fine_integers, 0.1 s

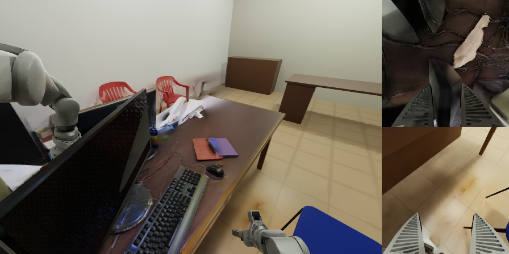R 448 -245 -173, 52 -3 -85, -1 -100 3, 119. L 520 555 147, -8 26 -96, -82 53 21, 65. Base. Camera 46 27 670, 86 0 -50, 0 -100 0
44762,-24487,-17342,29973,41,8417,11870,52023,55508,14652,-14414,26969,4150,6549,0,0,0

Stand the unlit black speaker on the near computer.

44762,-24487,-17342,29971,42,8422,11870,51956,55397,15497,-14437,26983,4114,5886,-1,-1,2
